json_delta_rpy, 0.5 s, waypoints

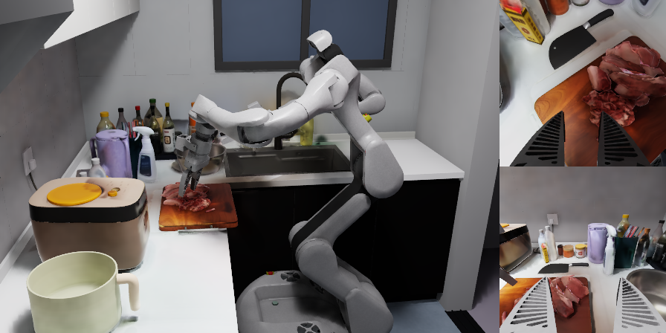R 362 -267 244, 94 0 -35, -1 -100 -2, 119. L 518 14 124, 27 -19 -94, -59 -81 0, 63. Base. Camera 470 1772 855, -10 -93 -34, -99 11 0

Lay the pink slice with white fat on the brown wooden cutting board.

{"right": {"position": {"x": 0.0, "y": -0.1, "z": 0.1}}, "left": {"position": {"x": 21.5, "y": -44.3, "z": -13.0}, "rotation": {"roll": 3.3, "pitch": 4.0, "yaw": 1.3}, "grip": 0.53}}
